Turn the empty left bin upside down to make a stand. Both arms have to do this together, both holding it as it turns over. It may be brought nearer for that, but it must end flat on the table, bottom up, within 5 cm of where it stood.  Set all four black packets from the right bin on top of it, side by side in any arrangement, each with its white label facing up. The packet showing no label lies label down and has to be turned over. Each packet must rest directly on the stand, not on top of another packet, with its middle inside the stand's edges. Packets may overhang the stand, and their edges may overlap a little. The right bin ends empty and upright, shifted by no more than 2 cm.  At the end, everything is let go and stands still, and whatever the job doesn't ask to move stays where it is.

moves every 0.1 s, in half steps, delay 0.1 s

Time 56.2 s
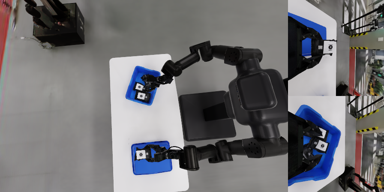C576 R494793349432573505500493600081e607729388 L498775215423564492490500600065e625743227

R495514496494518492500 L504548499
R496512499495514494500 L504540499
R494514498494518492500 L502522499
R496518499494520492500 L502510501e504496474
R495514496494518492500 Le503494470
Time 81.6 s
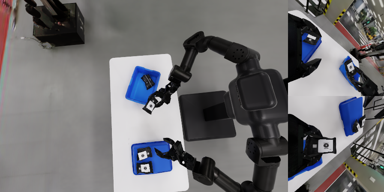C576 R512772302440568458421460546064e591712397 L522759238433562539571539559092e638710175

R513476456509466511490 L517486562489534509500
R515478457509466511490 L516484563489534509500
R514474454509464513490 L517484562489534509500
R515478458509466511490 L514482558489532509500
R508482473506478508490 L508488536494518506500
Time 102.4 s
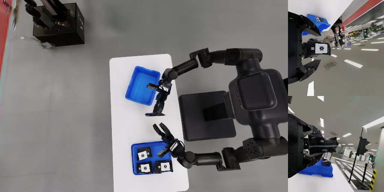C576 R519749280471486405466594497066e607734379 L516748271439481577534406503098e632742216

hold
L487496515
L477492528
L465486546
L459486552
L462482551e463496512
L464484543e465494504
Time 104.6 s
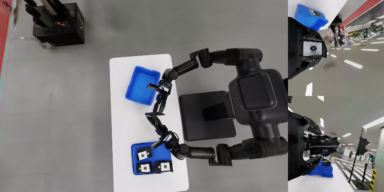C576 R519749280470486406466594497091e608733381 L506745284438481576534406503061e624741220

hold
R508504530
R518508558
R522514573 L500500492494500498490
R525514570 L503500482487498496490e509492463
R523514570 L503498476484496497490e513490458
R516510544 L505502489488500498490
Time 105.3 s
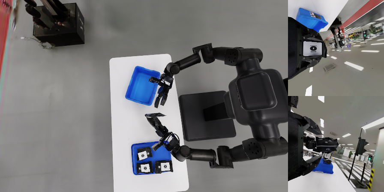C576 R524751296470486406465594497091e613730388 L506744281437487577532406511061e625740216

R515510546 L508502481483498495490
R522508557 L509504465471494491490
R516512551 L506496466478496496490
R506508521 L509496465476496495490
L511502457467494490490
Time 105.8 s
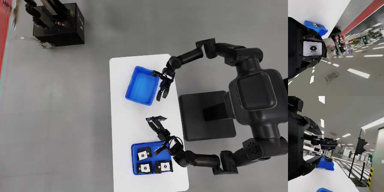C576 R527752306470486406466594497091e616727394 L508746275435507575525408530061e629738209

L510496447462494493490
L511498449462494493490
L511498449463492491490
L511496451463492491490
L509498448463494491490
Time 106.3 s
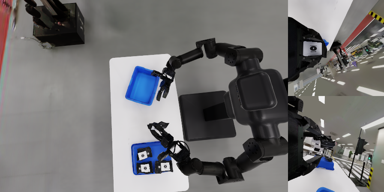C576 R527753306470486406466594497091e616727395 L511747261432537563514422561061e630734200

L509498448463494491490
L509504444462494493490
L510512445462494493490
L512524441463494491490
L514532441465496491490
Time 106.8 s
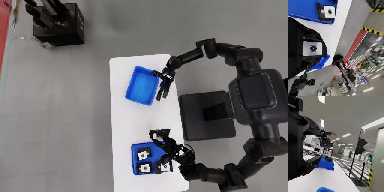C576 R527753306470486406466594497091e616727395 L514751247433562542503446584060e629728192

L507522462479496494490
L507526462481496494490
L510538453475496492490
L510536453475496494490
L510538453477496493490
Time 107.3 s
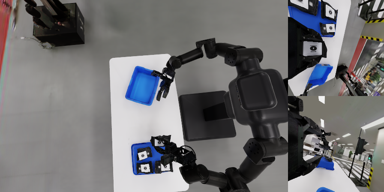C576 R527753306470486406466594497091e616727395 L516759235436573525498466594060e628725188

L512544447473496492490
L511542449475496492490
L512542453477496493490
L512546447473494492490
L513546452475494492490
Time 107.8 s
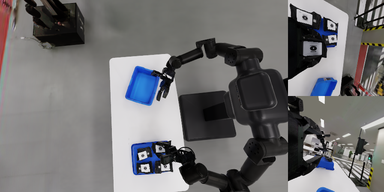C576 R527753306470486406466594497091e616727395 L519769222440580505492488599060e629723187

L509552465483496495490
L507564471487498496490
L508556481491498495490
L506554494
L501558498
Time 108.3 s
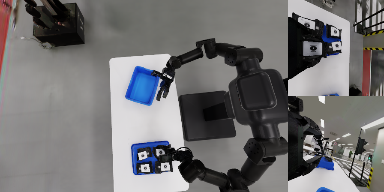C576 R527753306470486406466594497091e616727395 L520782215442581495490500600060e630724188

L506568500
L504566499
L504540499499500498521
L504516499499500498521
L499502498500498500519
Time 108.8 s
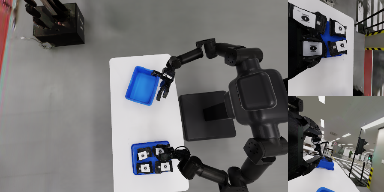C576 R527753306470486406466594497091e616727395 L521793216443582495490500600073e631726190

L499502498500498500508
hold
hold
hold
hold
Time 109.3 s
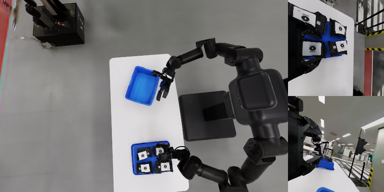C576 R527753306470486406466594497091e616727395 L521794215443582494490500599081e631726189

L510474501
L522448503
L527432502
L527436502
L522444503
L518456501
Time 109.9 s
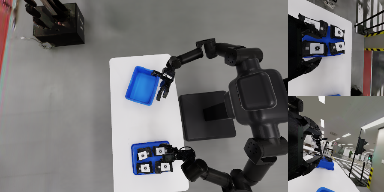C576 R527753306470486406466594497091e616727395 L527780216444582494489500599081e634724186

L516466501
L515472500
L510476501
L508480500
L508484502
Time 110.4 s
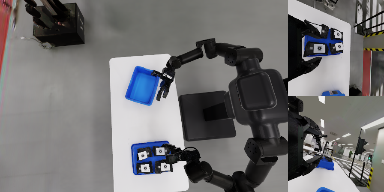C576 R527753306470486406466594497091e616727395 L530773216443582494489500599081e636722184

L508486502
L506486502
L506486500
L506488500
L504494501
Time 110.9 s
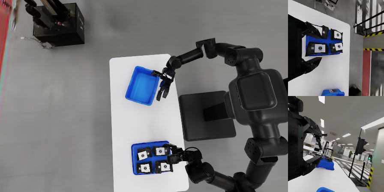C576 R527753306470486406466594497091e616727395 L531769216443582494489500599081e636721183

hold
hold
hold
hold
hold
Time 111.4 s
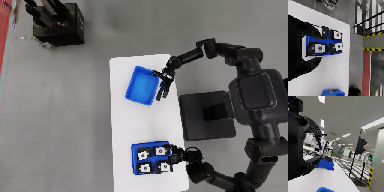C576 R527753306470486406466594497091e616727395 L531769216443582494489500599081e636721183

hold
hold
hold
hold
hold
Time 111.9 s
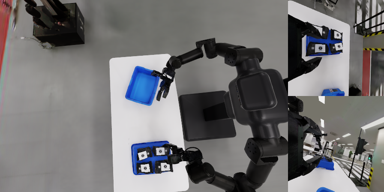C576 R527753306470486406466594497091e616727395 L532769216443582494489500599081e636721183

hold
hold
hold
hold
hold
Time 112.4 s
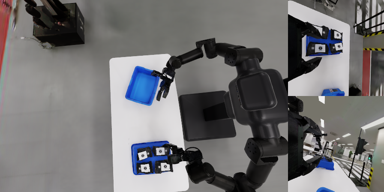C576 R527753306470486406466594497091e616727395 L532769216443582494489500599081e636721183

done
